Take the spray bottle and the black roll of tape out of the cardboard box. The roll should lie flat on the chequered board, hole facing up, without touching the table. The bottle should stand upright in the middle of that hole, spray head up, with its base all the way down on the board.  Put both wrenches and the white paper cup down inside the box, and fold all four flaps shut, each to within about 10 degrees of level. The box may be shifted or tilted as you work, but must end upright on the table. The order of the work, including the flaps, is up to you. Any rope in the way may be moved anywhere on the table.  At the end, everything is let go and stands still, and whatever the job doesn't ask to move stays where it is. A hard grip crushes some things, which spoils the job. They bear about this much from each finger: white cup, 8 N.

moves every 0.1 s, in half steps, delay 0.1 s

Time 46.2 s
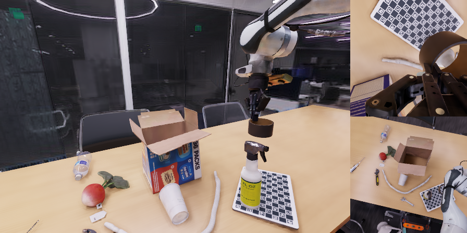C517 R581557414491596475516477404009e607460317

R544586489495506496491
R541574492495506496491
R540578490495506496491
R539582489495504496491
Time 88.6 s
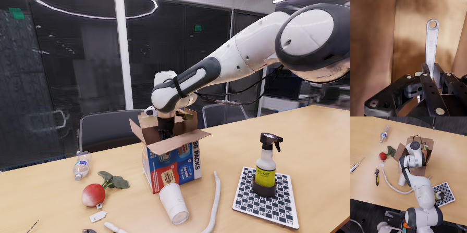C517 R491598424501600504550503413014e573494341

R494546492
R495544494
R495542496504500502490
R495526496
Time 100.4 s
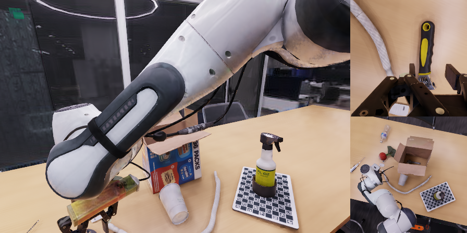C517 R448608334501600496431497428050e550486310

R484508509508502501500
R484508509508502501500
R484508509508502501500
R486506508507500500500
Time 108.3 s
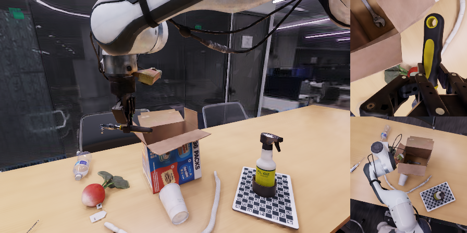C517 R465548380500600507497507400026e570471314

R554456552490462500490
R553460555491462502490
R550464557491462502490
R535470537490470503490
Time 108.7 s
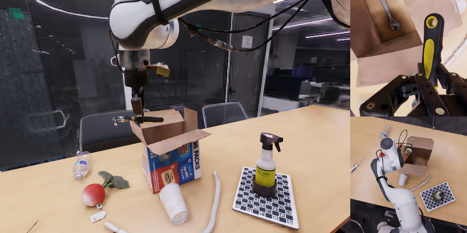C517 R473545393500600508513508401026e572471318

R533472538490472503490
R534472542490470503490
R538472551490466503490
R531472539490472503490
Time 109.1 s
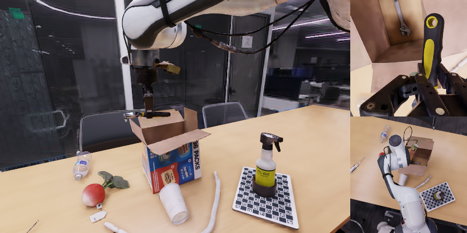C517 R479544402500600508524508403026e573472321

R532474543490470503490
R533474548490468503490
R535474554490466503490
R537490560491466504490
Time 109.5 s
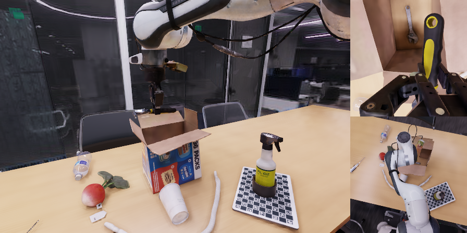C517 R485543412500600508536507407026e574475326

R537506563492468503490
R527506543492474503490
R517526527491480502490
R512542516493482500490
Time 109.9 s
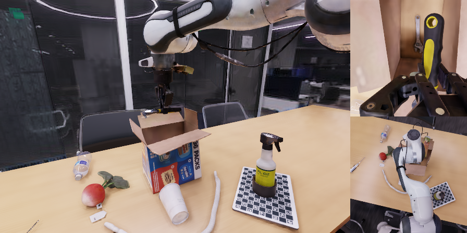C517 R490548422499600506545506411026e574480331

R508538507494486502490
R505550506497488502490
R506558505497490502490
R510562503498492501490
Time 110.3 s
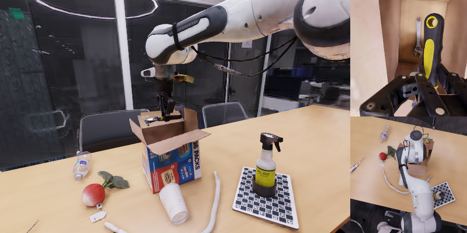C517 R490558424500600504547504412026e573483334

R512570499497492500490
R512572496500492500490
R512566496498492501490
R511566494500492503490
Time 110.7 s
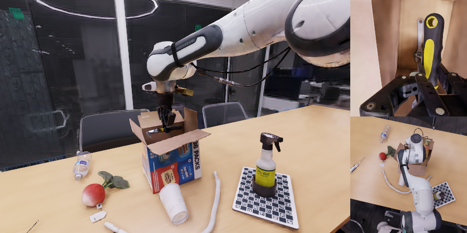C517 R491573425501600504548503412026e572487336

R510568493500494503490
R510558493501494502490
R510562493501494502490
R510564493
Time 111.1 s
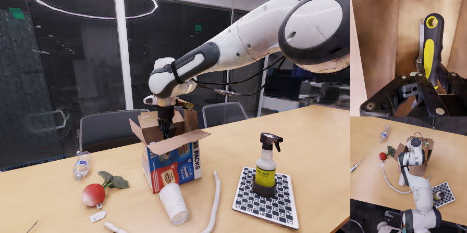C517 R491586425501600504549503413026e572490338

R507556492
R507560492
R505564494
R504544495
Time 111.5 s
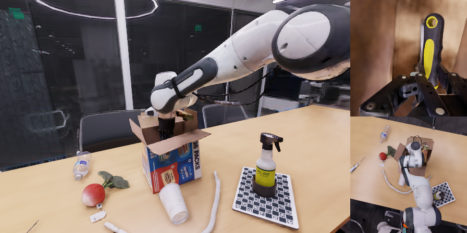C517 R492598425501600504550504413026e571494340

R503546498502498503490
R502544499
R502526496504500502490
R502526496
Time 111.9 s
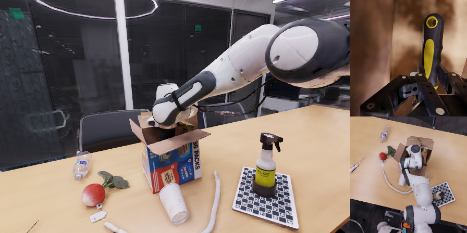C517 R492609425500600505550505414026e570498342

R500520497506500501490
R500518497
R502508496
R502506496
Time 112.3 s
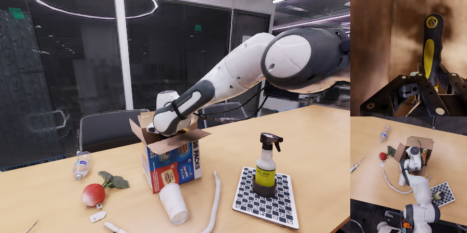C517 R492615425500600507550506413026e569501343

R502502496
R502500499
R502498499
R500498500503500500490
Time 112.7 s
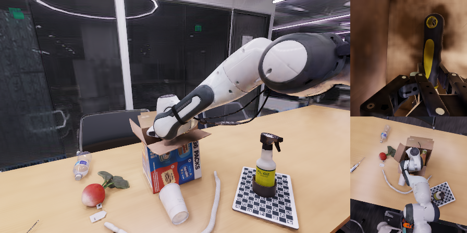C517 R492618425500600507550506414026e568502343

R500498500
R500498500
R500492500
R503492498
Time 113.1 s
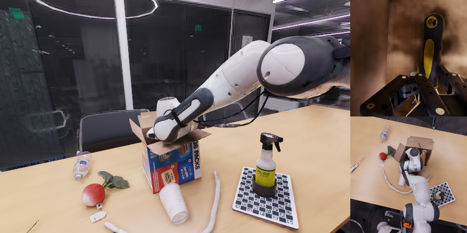C517 R491620425499600508550508414026e568503343

R503492498
R503492498
R503490498
R503490498
R503490498
R503490498
R503492498
R503492498
R505492496
R505492496
R505492496
R505492496
R503492498
R503494498
R500496497
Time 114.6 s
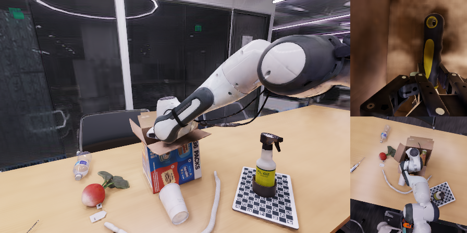C517 R492619426500600509550508414026e568502343

hold
hold
hold
hold
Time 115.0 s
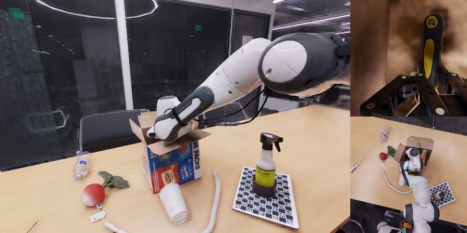C517 R492619425500600509550508414026e568502343

hold
R499500498501502502514
R499500498501502502513
R499500498501500502513
R497502500501500502505
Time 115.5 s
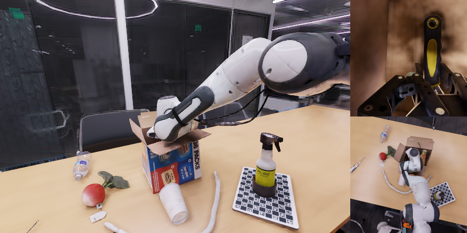C517 R492618425500600509550508413039e568502343

R499506498
R499508498
R500508500
R501504502
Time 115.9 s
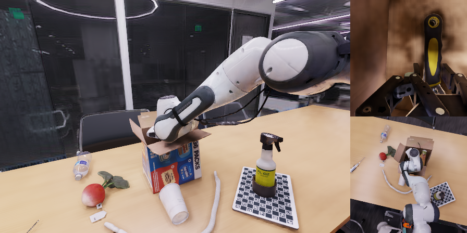C517 R492619425499600509550508414039e568501342

hold
hold
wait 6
R499462498497500500500
R500422497494498499500
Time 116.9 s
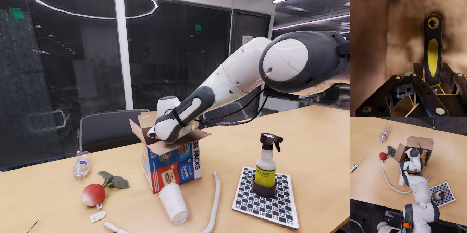C517 R492618425499600509550509414039e568500342

R501382494492498499500
R504356489489498498500
R504340485487496500500
R504336482487496500500
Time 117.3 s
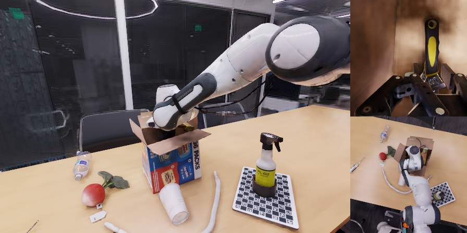C517 R492601426500600509549508413039e570494340

R501338482487496500500
R501340482488496501500
R494342479488494501500
R491342477490494503500
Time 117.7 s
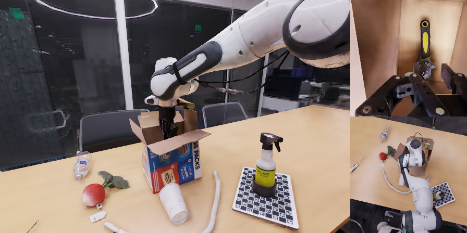C517 R492577426501600507548506413039e573485335

R483344473491492504500
R479344471492492506500
R482362459492498506540
R489378448489504506540
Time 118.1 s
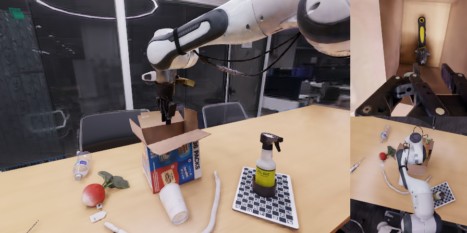C517 R490553423499600507549507413042e575480331

R505414429488516504540
R518442414485526504537
R518472427487522502528
R531494417486526501518
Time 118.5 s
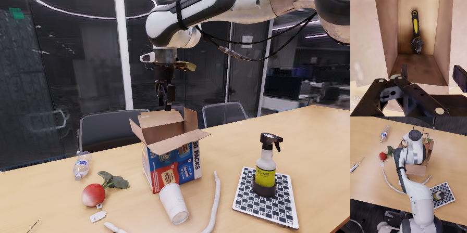C517 R490541416496600504541505409080e577474326

R542506409486532501509
R544510412486532501500
R549510409488534501500
R551508405490538503500
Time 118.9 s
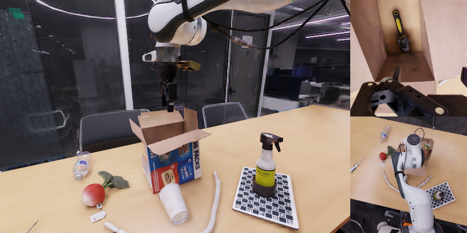C517 R495543405498600499526500403089e581468320

R549508411491536504500
R551508407491538504500
R553508403490538503500
R548508410491536504500
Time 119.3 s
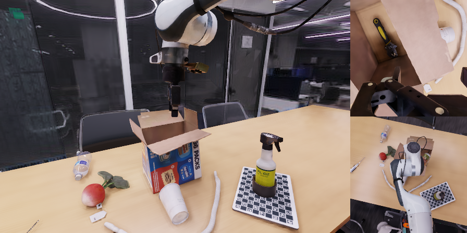C517 R501544394497600495507495400089e587461312

R546508408491536504500
R547508405491540504500
R542508416491536504500
R542516416491540504500
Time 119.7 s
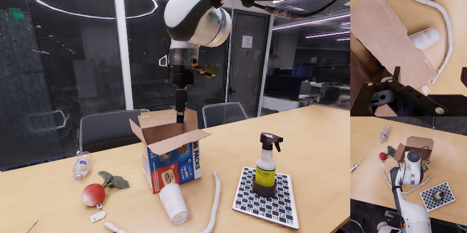C517 R507546382495599491488490401089e592456302

R541524415492544506500
R533520433492534506500
R531534437492538506500
R527544443492542509500
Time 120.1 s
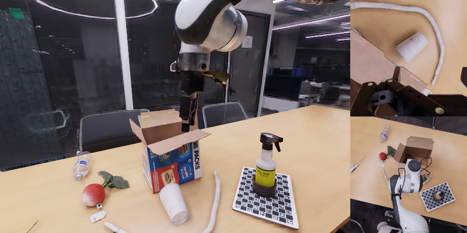C517 R512550372492599488470486406089e596453295

R523564451492548509500
R521580457492550509500
R515562469493538508500
R507566480493536508500
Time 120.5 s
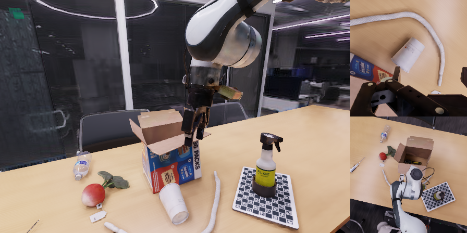C517 R516562366487598487449482416089e599452291

R502568489494536509500
R497564492494534509500
R494574495494536509500
R488584497493538510500
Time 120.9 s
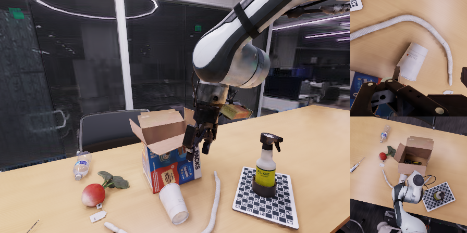C517 R518572365481597488435478427089e598453292

R483578500492534509500
R473584500492536509500
R464580502493534510500
R458576501494534509500
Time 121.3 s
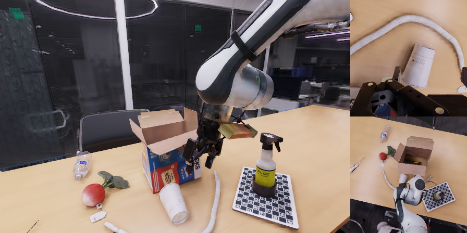C517 R517583365475596490423474441089e596454296

R463554497495522506500
R462546499495518506500
R459536498496516508500
R459532498496516508500
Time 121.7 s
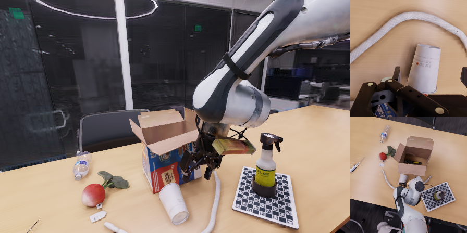C517 R515592366471595492417471452089e592456302

R460532497498514507500
R464528495496512505500
R466526495496510505500
R466522495496508505500
